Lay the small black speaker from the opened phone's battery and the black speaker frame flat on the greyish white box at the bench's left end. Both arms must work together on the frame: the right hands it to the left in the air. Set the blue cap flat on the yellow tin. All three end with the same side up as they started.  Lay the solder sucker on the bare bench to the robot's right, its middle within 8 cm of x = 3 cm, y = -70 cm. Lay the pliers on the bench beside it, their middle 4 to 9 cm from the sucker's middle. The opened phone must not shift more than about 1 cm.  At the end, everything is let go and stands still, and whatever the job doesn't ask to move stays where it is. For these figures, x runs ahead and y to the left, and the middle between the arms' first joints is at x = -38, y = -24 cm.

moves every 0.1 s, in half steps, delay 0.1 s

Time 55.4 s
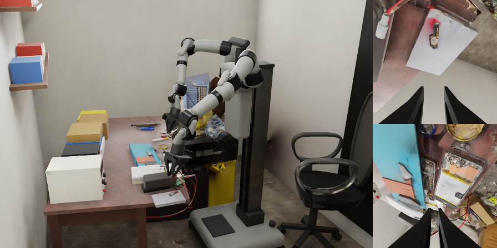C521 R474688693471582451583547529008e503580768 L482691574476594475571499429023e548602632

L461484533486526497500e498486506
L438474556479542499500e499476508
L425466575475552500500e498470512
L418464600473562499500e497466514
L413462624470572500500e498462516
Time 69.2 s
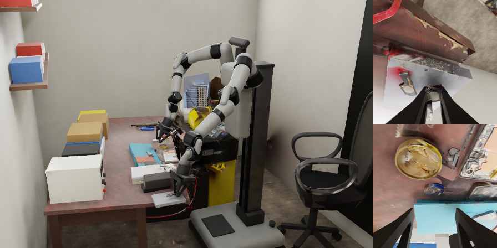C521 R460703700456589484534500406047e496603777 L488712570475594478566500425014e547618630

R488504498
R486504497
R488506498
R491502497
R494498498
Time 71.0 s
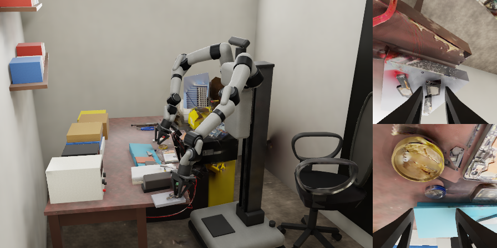C521 R458705700456588485533500406047e496605776 L489712570475594477566499425025e547617630

L493478495
L491456490
L494424494
L501406498
L503406497
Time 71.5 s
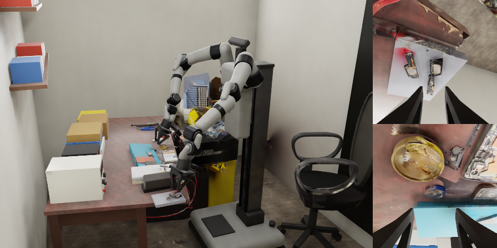C521 R458705700456588485533500406047e496605776 L488703570476594478566500425025e548612629

L504414495
L508456496
L507488498
L506504500
L504506501
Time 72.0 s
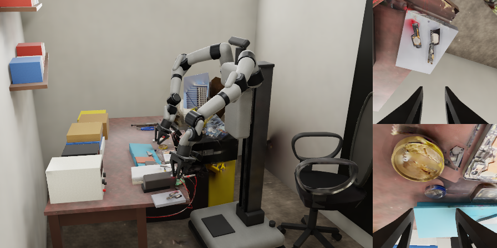C521 R458705700456588485533500406047e496605776 L487689570474594477566500425025e554602627

L504504501
L504504501
L504504501
L502504501
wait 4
R498506499
R496510499
R494514498
R498514495
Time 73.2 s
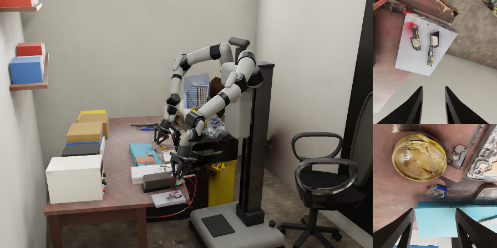C521 R457706700455588485533501406047e496605776 L488690570474594477566500425025e554602627

R499514496
R498514495
R498514495
R498514495
R498512493
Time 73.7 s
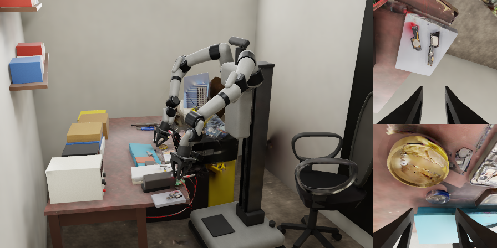C521 R456709700455588485533501406047e495607775 L488690570474594477566500425025e554602627

R498514495
R498514495
R499514496
R498514495
R498514495
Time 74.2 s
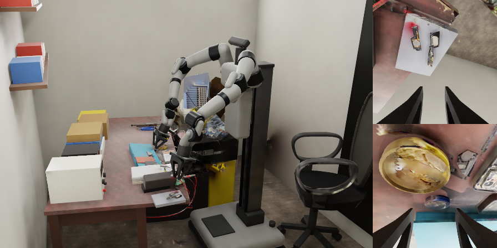C521 R454711699455588485533501405047e495610773 L488690570474594477566500425025e554602627

R498514495
R499514496
R498514495
R498514495
R499512496
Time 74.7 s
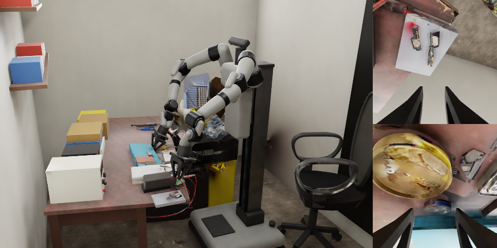C521 R452714699455588485532500405047e494612772 L488690570474594477566500425025e554602627

R502508494
R504508495
R503508497
R503510499
R501510498
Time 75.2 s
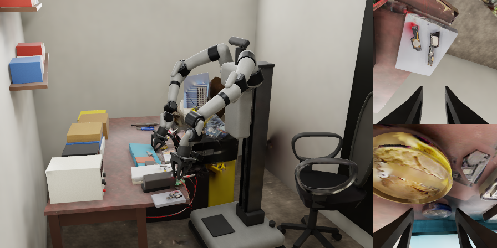C521 R452715698455588485532500405047e494613771 L488690570474594477566500425025e554602627

R501510498
R500500500
R500500500500500500500
R502504501
hold
R504502501500500500470
